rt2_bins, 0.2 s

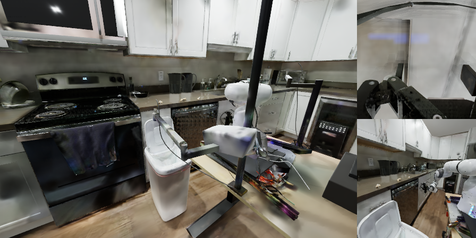R 575 -616 -234, 95 -31 7, -7 4 100, 76. Camera -461 827 323, 77 -54 -34, -58 -82 0

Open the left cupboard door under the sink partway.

0 128 128 128 128 128 129 32
